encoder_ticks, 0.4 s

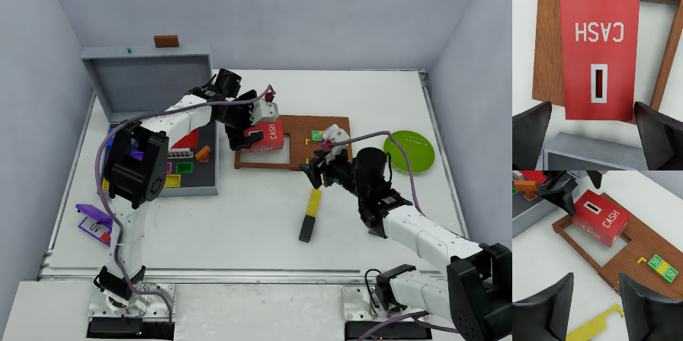R joints 22 66 25 25 -19 -11, 313 -125 182, 72 65 -26, 69 -72 10, 47. L joints -25 126 99 -31 25 53, 461 37 93, 25 -59 -77, -97 -14 -20, 88. Camera -166 6 976, 49 0 -87, 1 -100 0
2302,2795,2336,2335,1831,1925,47,1759,3481,3177,1690,2333,2649,88

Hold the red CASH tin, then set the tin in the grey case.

2084,2920,2534,1929,1404,1542,48,1759,3484,3179,1682,2332,2649,88
